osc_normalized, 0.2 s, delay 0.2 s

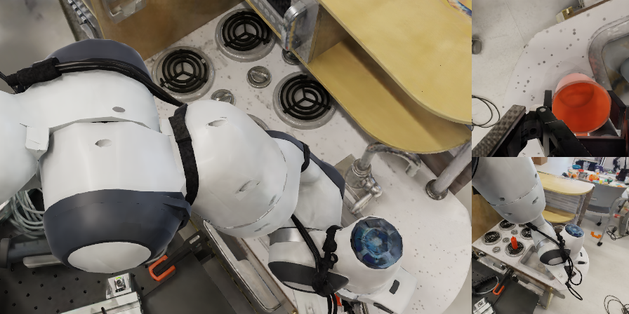R 536 -301 40, 1 0 -100, 34 94 0, 58. Camera 267 -369 1144, 22 32 -92, 83 -55 0

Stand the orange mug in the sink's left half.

[0.069, 0.306, 0.034, -0.005, 0.005, -0.243, 0.60]
